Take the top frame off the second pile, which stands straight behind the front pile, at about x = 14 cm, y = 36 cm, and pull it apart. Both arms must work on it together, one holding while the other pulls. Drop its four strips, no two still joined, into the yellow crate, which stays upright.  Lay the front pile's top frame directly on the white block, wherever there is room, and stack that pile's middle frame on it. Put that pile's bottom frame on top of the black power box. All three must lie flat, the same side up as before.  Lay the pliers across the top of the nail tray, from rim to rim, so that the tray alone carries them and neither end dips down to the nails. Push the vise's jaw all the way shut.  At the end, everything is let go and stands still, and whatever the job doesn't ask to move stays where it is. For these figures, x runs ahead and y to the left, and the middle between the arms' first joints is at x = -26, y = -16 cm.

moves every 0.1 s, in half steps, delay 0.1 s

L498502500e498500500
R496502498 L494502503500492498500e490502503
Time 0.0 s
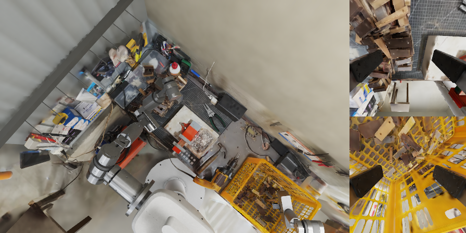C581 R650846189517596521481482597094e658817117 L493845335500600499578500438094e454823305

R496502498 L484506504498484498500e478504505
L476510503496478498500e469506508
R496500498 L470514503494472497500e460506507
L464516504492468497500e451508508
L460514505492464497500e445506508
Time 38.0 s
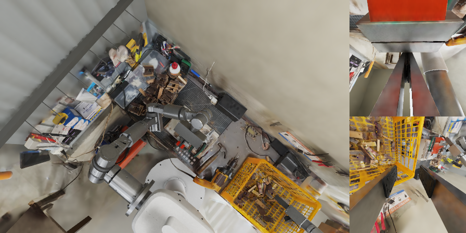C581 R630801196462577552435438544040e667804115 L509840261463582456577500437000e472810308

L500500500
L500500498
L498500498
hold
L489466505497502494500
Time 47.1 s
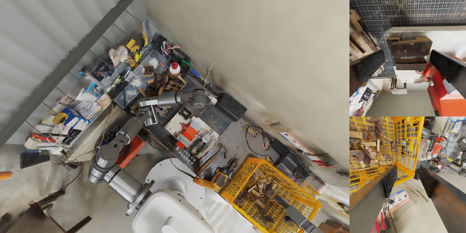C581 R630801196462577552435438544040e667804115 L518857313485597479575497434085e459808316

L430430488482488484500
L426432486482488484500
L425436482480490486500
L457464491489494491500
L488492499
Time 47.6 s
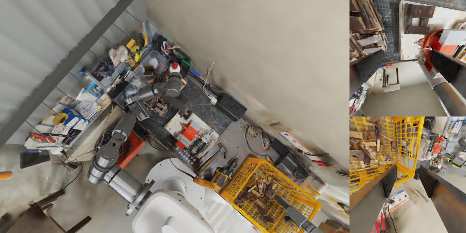C581 R630801196462577552435438544040e667804115 L501838311501594465579478443085e443810320

L500500500
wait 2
L469520514498496504500e475514495
L394566541499486512500e415544480
L300608562501476522500e350564459
L241614556504474532500e318560445
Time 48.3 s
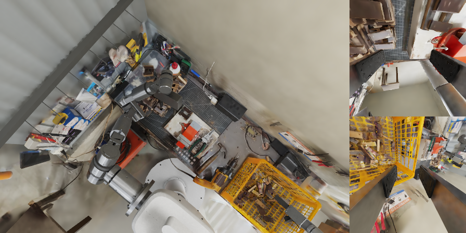C581 R630801196462577552435438544040e667804115 L485847316499593464584481449085e432814317

L245584538504478534500e334536443
L321546519503486526500e389514461
L428518502501494512500e456504483
L488502499
hold
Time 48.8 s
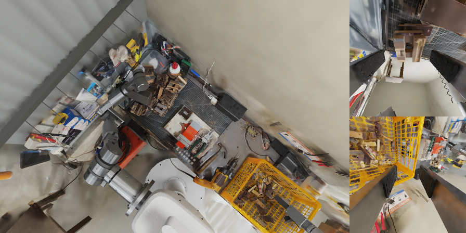C581 R630801196462577552435438544040e667804115 L441862323484592465592501460085e401822307

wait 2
L500512496500500500494
L501524494500500500494
L501528492
L499526492e473494497
L497526490e471492497
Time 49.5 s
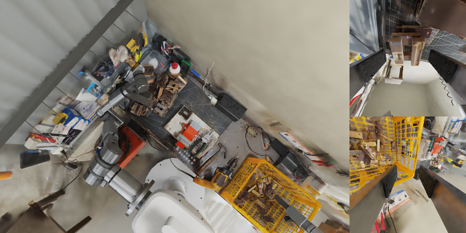C581 R630801196462577552435438544040e667804115 L442866323485593466592500460080e400823306

L493526491
L495526491
L497518492
L498506496500498500460
L500502500500498500460
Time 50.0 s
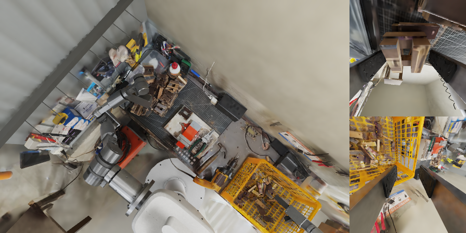C581 R630801196462577552435438544040e667804115 L441871321485593465592500461070e397824304

L500500500500500500460
L500500500500500500460
L500500500500500500460
L500500500500500500460
L506474497
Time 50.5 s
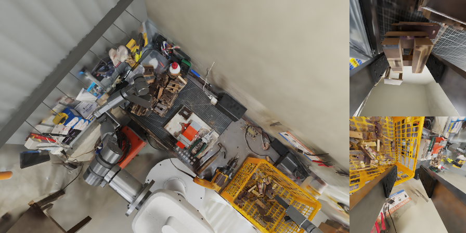C581 R630801196462577552435438544040e667804115 L441872320485593465592500461060e397823305

L514450496498502500490
L537442490492504501490
L558440483488506501490e554468550
L568436480488508501490e557458556
L566438480488508503490
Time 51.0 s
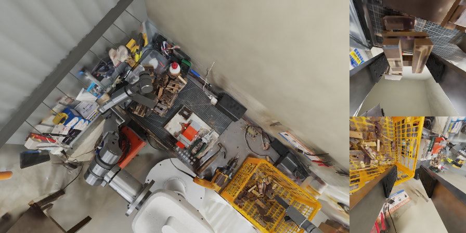C581 R630801196462577552435438544040e667804115 L450859317483590460591499458060e406819311

L566438482488508503490
L568438480486508502490e562450547
L568438480486508502490e552438550
L564438480488508503490
L537464490494504501490
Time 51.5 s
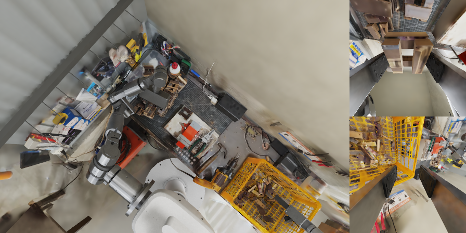C581 R630801196462577552435438544040e667804115 L467843312477584450588496453060e422809322

L510490499e505486509
Le495490507
hold
hold
hold
